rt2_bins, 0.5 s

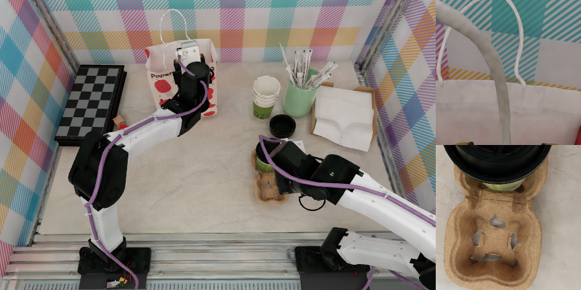R 181 -172 181, 48 8 -87, 15 -99 -1, 14. L 506 93 297, 98 19 -10, 19 -98 7, 31. Camera -171 2 949, 51 1 -86, 0 -100 -1

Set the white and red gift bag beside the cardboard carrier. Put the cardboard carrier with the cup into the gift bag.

0 126 135 88 126 129 122 220 133 129 128 129 129 128 172
